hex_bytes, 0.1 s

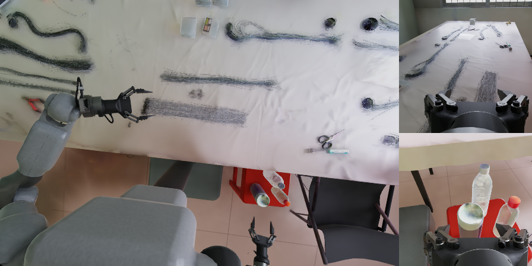R 262 963 -528, 18 70 69, 97 0 -25, 89. L -232 716 57, 90 43 9, 11 0 -99, 89. Camera 927, -7 99 -8, 100 7 0

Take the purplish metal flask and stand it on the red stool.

done
